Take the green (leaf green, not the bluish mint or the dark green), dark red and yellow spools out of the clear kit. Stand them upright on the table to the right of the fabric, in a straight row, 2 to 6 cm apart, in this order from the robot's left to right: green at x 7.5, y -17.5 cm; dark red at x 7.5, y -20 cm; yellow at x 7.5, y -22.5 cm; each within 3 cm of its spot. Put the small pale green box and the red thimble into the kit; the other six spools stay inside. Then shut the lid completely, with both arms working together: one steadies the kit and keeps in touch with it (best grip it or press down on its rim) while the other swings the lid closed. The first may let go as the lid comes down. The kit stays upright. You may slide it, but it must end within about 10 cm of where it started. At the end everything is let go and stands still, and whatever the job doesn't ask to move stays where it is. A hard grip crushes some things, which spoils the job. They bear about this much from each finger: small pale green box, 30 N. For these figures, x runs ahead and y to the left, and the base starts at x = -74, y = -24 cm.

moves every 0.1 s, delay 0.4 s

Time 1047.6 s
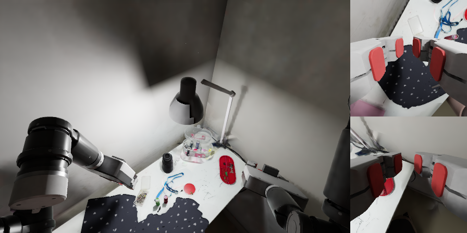C547 R585659327533571562587502452029e578542294 L456659312508598520593500462026e419608275 E500547

hold
hold
hold
hold
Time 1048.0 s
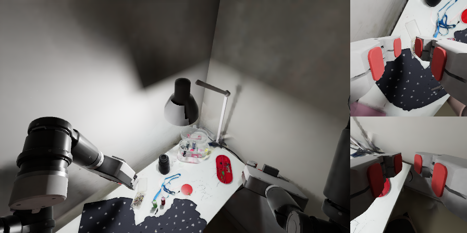C547 R585659327532571562588502452029e578542294 L456659312508598520593500463033e419608275 E500547

L500500500500500500505
L500500501500500500507
L500500501500500500505
hold
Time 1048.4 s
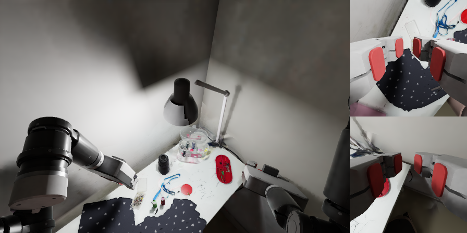C547 R585659327532571562588502452029e578542294 L456659312508598520593500463024e419608275 E500547

hold
L502500500e501500500
L508501502501503499500e501500499
L516501504502508498500e501501499
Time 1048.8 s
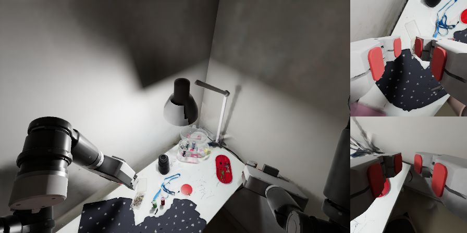C547 R585659327532571562588502452029e578542294 L456659312508598520593500463033e419608275 E500547

L523501505502511497505e502501498
L530501508503514496507e502501498
L535501510505516496506e502502497
L539500511507518496505e503502496
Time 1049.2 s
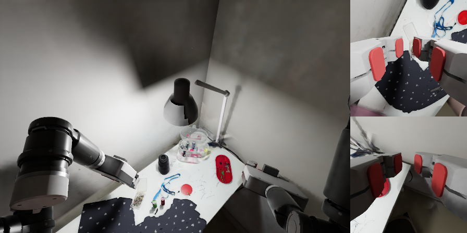C547 R585659327532571562588502452029e578542294 L459659313510597521591499459025e419608275 E500547

L542499511508520496500e503502496
L543497513509521496500e503502496
L544496514510521496500e504502495
L545494514512521496500e504503495
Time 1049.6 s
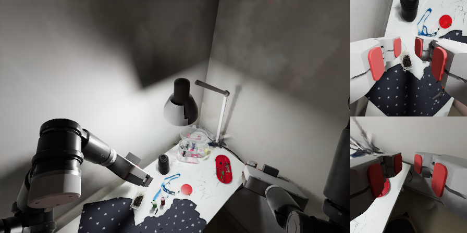C547 R585659327532571562588502452029e578542294 L473659317521595525579498439033e420609274 E500547

L544492514513521497500e503503495
L542491514514521497500e503502496
L540490513515520497505e502503495
L536490512515518498507e503502496
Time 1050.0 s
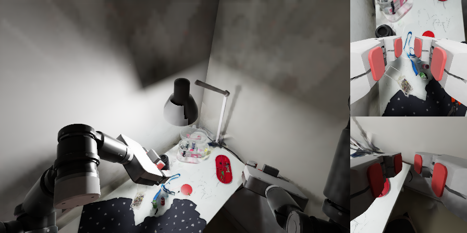C547 R585659327532571562588502452029e578542294 L493657323536589530555506417028e421610272 E500547

L532489510514516499506e504501497
L529489508513514500500e504500497
L525491507512512500500e503501497
L519493506509509499500e501501497
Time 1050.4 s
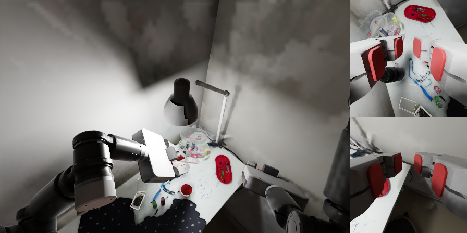C547 R585659327532571562588502452029e578542294 L511653330550579535526525407030e423611270 E500547

L513494504506507499500e501501498
L507497502504504500500e501500499
L502499501502501500506e500500500
L500500500500500500506
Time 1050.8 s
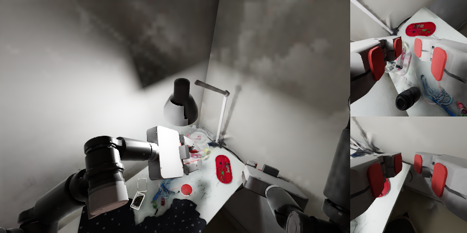C547 R585659327532571562588502452029e578542294 L523648333558572539507543410029e424611269 E500547

L500500500500500500506
hold
hold
hold
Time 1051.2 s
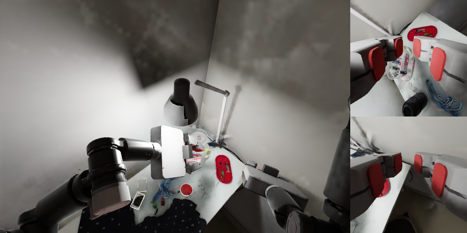C547 R585659327532571562588502452029e578542294 L526647334560569539503547412029e424612268 E500547

hold
hold
L500500500500500500505
L500500500500500500507
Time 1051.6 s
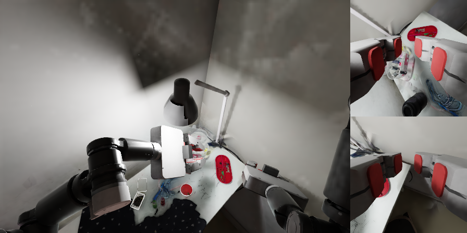C547 R585659327532571562588502452029e578542294 L526647334560569539503547412030e424612268 E500547

L500500500500500500507
hold
hold
hold
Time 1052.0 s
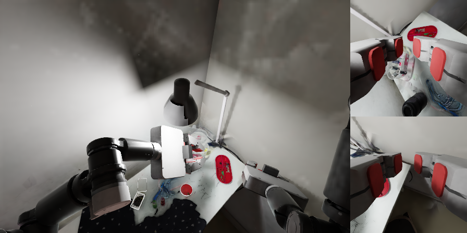C547 R585659327532571562588502452029e578542294 L526647334560569539503547412029e424612268 E500547

hold
hold
L500500500500500500505
L500500500500500500506
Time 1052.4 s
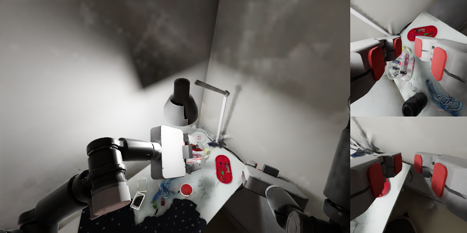C547 R585659327532571562588502452029e578542294 L526647334560569539503547412030e424612268 E500547

L500500500500500500506
L500500500500500500505
hold
hold
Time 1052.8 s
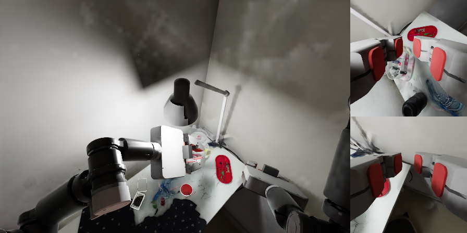C547 R585659327532571562588502452029e578542294 L526647334560569539503547412028e424612268 E500547

R495499503499499500500 L499504504501501501479
R489499505497498501500 L499508508503501502480
R492499504 L498507507503500502500
R493498505499499501500 L498506506503501502500
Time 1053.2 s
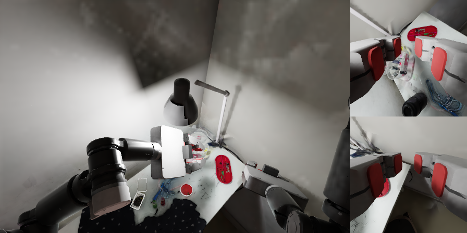C547 R585659327532571562588502452029e578542294 L526647334560569539503547412033e424612268 E500547

R489499506498498501500 L498509508503502503500
R489499506497498501500 L498510510504501503505e503502495
R489498506497498501500 L498509510504501502500e504504492
R489498507498498501500e501490497 L498510508503501502500
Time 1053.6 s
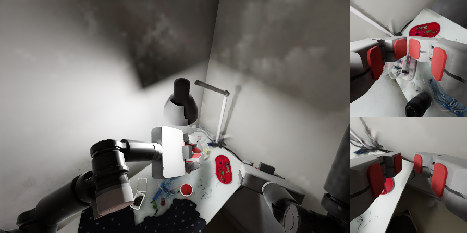C547 R580659328530574561589502454029e580540294 L525649337559569541501550414007e423612268 E500547

R493499504e498493497 L498506505
R493498504499499500500 L499506505502501502500
R489498505497498500500 L498509509503501502500
R488498507497497501500 L497510510504501502500e502503494
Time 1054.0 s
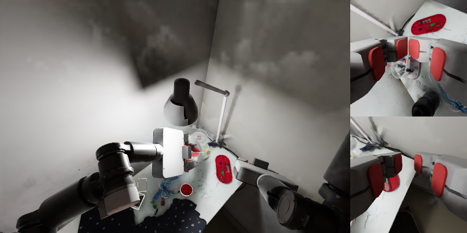C547 R575658330527577558590501457029e582537293 L524653341557569544497555417007e423613267 E500547

R488499507498498502500 L497510509504501503500e504503493
R488498507498498501500 L498510508503501503500
R488498507497498501500 L498509509503501502500
R488499507497498501500 L498510509503501502500
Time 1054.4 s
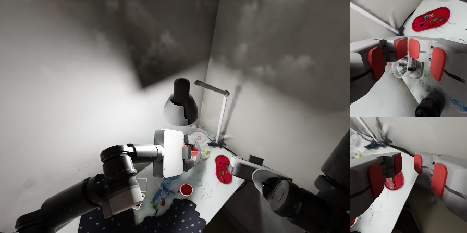C547 R571658332525579557592500460029e583534293 L524657344556569546494559419007e423613267 E500547

R493499504 L498506505
R494499504499499501500 L498505504e505502494
R490500507498498501500 L499506505501501501500e505502493
R489500508497497501500 L500508504
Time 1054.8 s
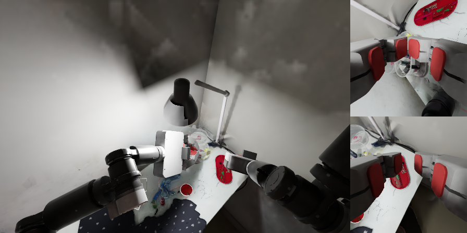C547 R566658335522581554593500464029e585532293 L523661347554569548491562422007e423614265 E500547

R489500508497498501500 L499508505501500501500
R490500509498498501500 L499507505
R489500508498497501500 L499507505501500500500
R489500508497498501500 L499507506502500501500
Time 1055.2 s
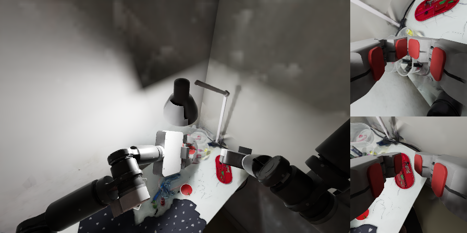C547 R562658337519583552594500467029e586532293 L522664350553569549489564424007e424615264 E500547

R493500506 L499504504
R494501506498499501500 L500503502
R491502508497498501500 L500503502
R491502510498498501500 L499503501
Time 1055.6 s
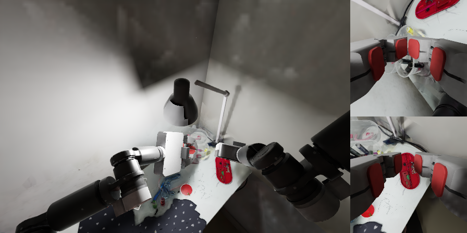C547 R557658341516585550596499470029e587532293 L522666352553568551488565425007e423615264 E500547

R491502510498498501500 L499503502
R491502510497498501500 L500503502
R491502510497498501500 L500503502
R491502510497498501500 L500503502
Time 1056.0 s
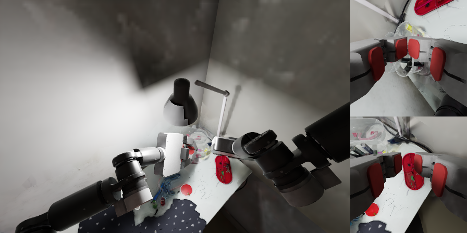C547 R553658344514587547596499473029e588533293 L522668353553568551487565425007e423615264 E500547

R494502506 L499502501
R495503507499499501500
R493503510498497501500
R493503510497498501500
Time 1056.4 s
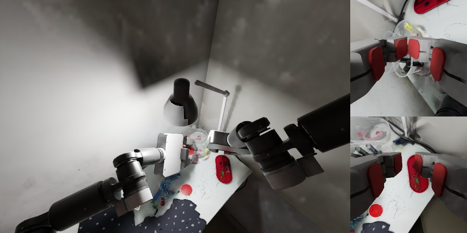C547 R550659349511589543597499476029e588534294 L522670354552568551487565425007e423615264 E500547

R492504510497498501500
R492504510498498501500
R493504509498499501500
R494503508498498501500
